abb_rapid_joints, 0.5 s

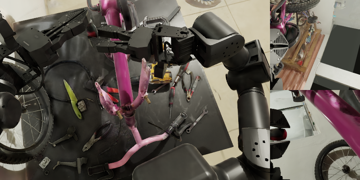R joints -62 -40 25 -117 63 -54 45, 505 8 432, 67 71 -22, -67 70 24, 31. L joints 14 156 13 -108 153 -12 -44, 528 17 503, 40 -90 -17, -86 -43 25, 5. Camera 150 44 971, 28 -13 -95, -42 -91 0
T_ROB_R: MoveAbsJ [-62.3,-39.6,25.3,-117.4,63.3,-54.4,45.4], vmax, fine, tool0;
T_ROB_R: g_MoveTo 31.4;
T_ROB_L: MoveAbsJ [13.8,155.8,13.2,-108.4,153.5,-11.7,-44.0], vmax, fine, tool0;
T_ROB_L: g_MoveTo 5.3;

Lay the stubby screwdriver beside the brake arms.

T_ROB_R: MoveAbsJ [-62.3,-39.6,25.3,-117.5,63.3,-54.4,45.5], vmax, fine, tool0;
T_ROB_R: g_MoveTo 45.4;
T_ROB_L: MoveAbsJ [14.0,155.9,13.3,-108.1,153.5,-11.7,-44.0], vmax, fine, tool0;
T_ROB_L: g_MoveTo 0.0;
